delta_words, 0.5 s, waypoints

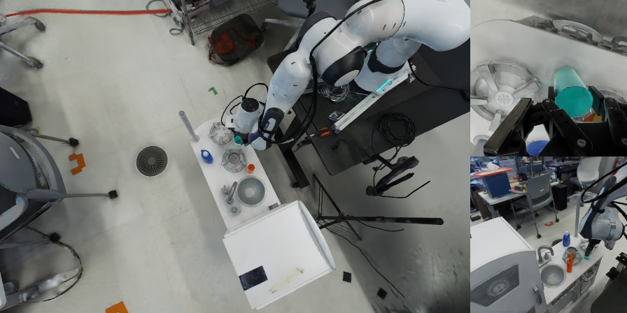R 23 1199 388, -10 99 -10, 66 -1 -75, 49. Camera 1256, 0 97 24, 100 0 0

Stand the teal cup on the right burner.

R left 1 up 24 away 7 cw 1 close 40
